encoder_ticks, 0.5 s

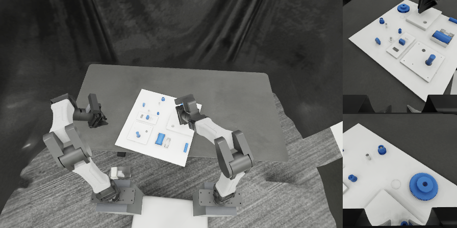R joints 24 102 58 -1 -1 0, 396 -74 41, 64 30 -71, 41 -91 -2, 29. L joints 29 107 84 -75 49 100, 332 322 107, 29 -70 -65, -92 -39 1, 26. Camera -92 -14 961, 49 0 -87, 2 -100 1
2318,3207,2708,2033,2036,2051,29,2383,3266,3005,1200,2606,3181,26

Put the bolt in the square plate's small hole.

2315,3206,2694,2048,2049,2048,30,2383,3266,3005,1200,2606,3181,25
